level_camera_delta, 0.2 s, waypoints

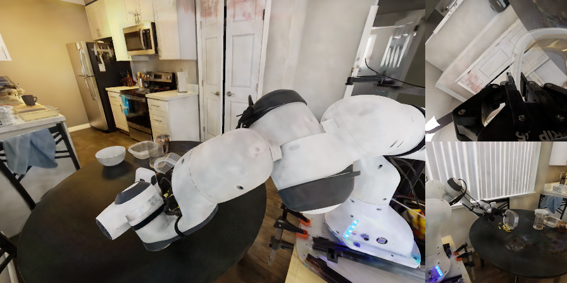R -132 389 627, 45 0 89, -61 72 32, 13. Camera 564, -1 41 91, 100 1 0

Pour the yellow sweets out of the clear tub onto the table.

R510493520483500507488
